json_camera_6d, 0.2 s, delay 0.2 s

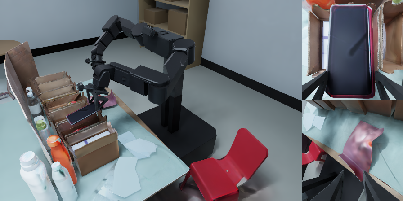R -371 -189 1507, 15 98 -11, -78 18 60, 32. L -282 20 1033, -33 89 31, -59 -45 67, 79. Base. Camera 893, 0 -83 -56
{"right": {"position": [-0.371, -0.189, 1.507], "rotation": [-0.613, 0.008, -0.790, -0.776, 0.181, 0.604], "gripper": 0.032}, "left": {"position": [-0.282, 0.020, 1.033], "rotation": [-0.736, -0.030, -0.676, -0.593, -0.452, 0.666], "gripper": 0.079}, "base": [0.000, 0.000, 0.000]}

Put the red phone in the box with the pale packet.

{"right": {"position": [-0.371, -0.189, 1.507], "rotation": [-0.612, 0.007, -0.791, -0.777, 0.183, 0.602], "gripper": 0.032}, "left": {"position": [-0.328, -0.007, 1.073], "rotation": [-0.768, 0.036, -0.640, -0.582, -0.458, 0.672], "gripper": 0.038}, "base": [0.000, 0.000, 0.001]}
